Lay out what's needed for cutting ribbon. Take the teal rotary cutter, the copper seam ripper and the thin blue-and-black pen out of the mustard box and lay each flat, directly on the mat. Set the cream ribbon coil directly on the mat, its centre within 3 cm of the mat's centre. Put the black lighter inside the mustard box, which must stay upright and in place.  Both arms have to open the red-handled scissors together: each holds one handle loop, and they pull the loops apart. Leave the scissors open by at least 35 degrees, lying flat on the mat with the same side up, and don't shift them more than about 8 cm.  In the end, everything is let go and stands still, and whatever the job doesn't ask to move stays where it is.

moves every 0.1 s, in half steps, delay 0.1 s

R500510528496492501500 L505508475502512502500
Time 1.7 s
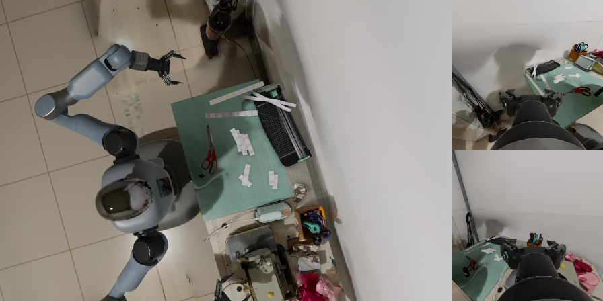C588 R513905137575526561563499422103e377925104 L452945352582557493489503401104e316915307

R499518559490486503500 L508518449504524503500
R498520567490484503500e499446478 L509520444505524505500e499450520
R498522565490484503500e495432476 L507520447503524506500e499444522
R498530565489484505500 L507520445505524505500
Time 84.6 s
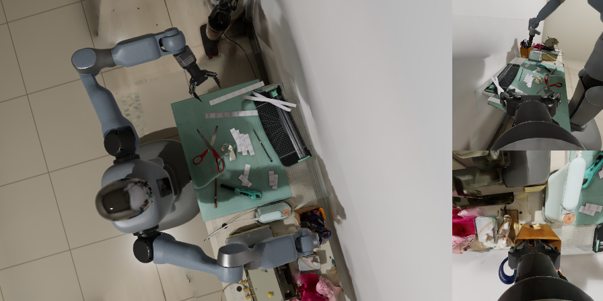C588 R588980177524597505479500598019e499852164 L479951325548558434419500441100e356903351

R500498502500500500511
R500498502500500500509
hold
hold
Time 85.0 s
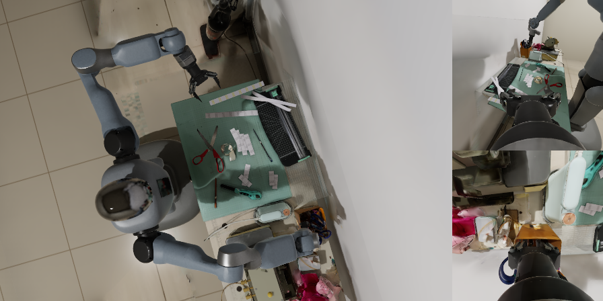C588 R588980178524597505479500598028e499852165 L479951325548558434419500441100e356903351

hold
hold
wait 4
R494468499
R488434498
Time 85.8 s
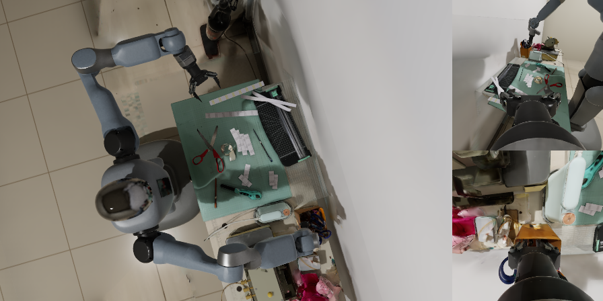C588 R587978177523597505479500598028e497849164 L479951325548558434419500441100e356903351

R490400497501500494500
R487392496503500490500
R483390496504500483500
R483390494504500481500
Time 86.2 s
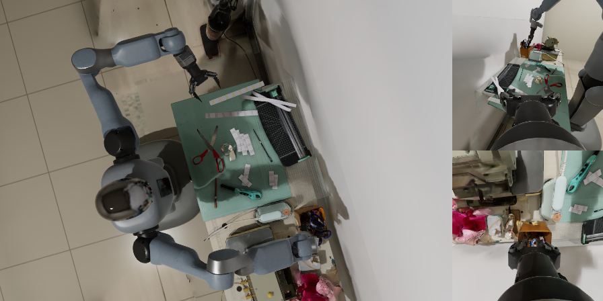C588 R586957177531595506479500598028e487837161 L479951325548558434419500441100e356903351

R479392497504500481531
R483392496504500481531
R488436498503500490522
R496480499501500496507
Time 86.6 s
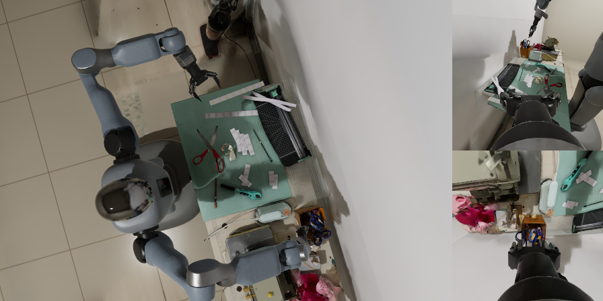C588 R583936177542590509479500598058e475826157 L479951325548558434419500441100e356903351

R496508499
R500504498
hold
hold
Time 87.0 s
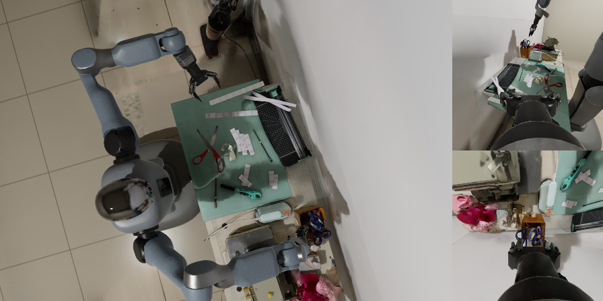C588 R583937177542590509479500598059e474825156 L479951325548558434419500441100e356903351

hold
hold
hold
hold
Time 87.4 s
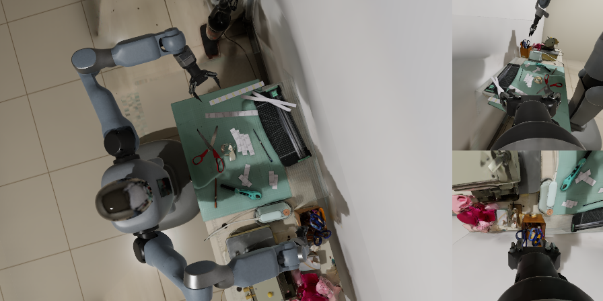C588 R583937176542590509480500598059e474825156 L479951325548558434419500441100e356903351

hold
hold
hold
hold
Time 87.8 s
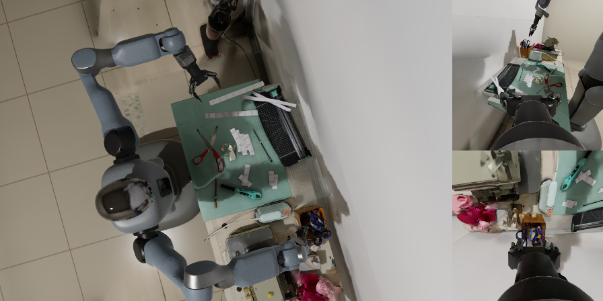C588 R583937176542590509480500598059e474825156 L479951325548558434419500441100e356903351

hold
hold
hold
hold
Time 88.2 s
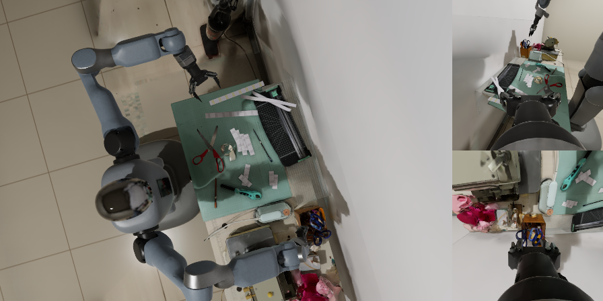C588 R583937176542590509480500598059e474825156 L479951325548558434419500441100e356903351

done
